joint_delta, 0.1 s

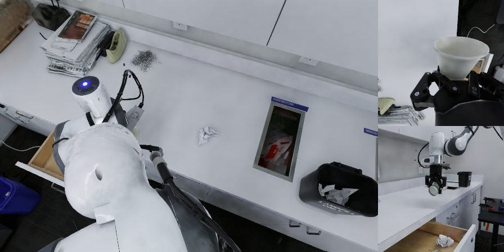R joints 18 21 25 -118 -9 140 -38, 443 412 93, 1 5 -100, -100 10 -1, 69. Camera 220 33 867, 41 15 -90, 33 -95 -1

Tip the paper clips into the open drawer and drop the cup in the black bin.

R466474507484513483441499
